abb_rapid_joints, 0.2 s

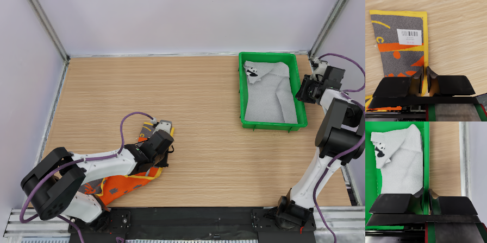R joints -23 115 75 -6 -19 -6, 477 -452 54, 73 5 -68, -8 -98 -16, 12. L joints -48 83 34 -7 -17 -30, 227 99 22, 57 -21 -80, -25 -96 8, 9. Camera -165 10 954, 50 2 -86, -1 -100 -2
T_ROB_R: MoveAbsJ [-22.8,115.1,74.5,-5.6,-18.7,-6.5], vmax, fine, tool0;
T_ROB_R: g_MoveTo 11.8;
T_ROB_L: MoveAbsJ [-48.0,82.9,34.3,-7.3,-16.8,-29.7], vmax, fine, tool0;
T_ROB_L: g_MoveTo 8.8;

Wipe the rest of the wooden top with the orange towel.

T_ROB_R: g_MoveTo 0.0;
T_ROB_L: MoveAbsJ [-35.7,78.0,28.1,-12.8,-14.3,-21.3], vmax, fine, tool0;
T_ROB_L: g_MoveTo 0.0;
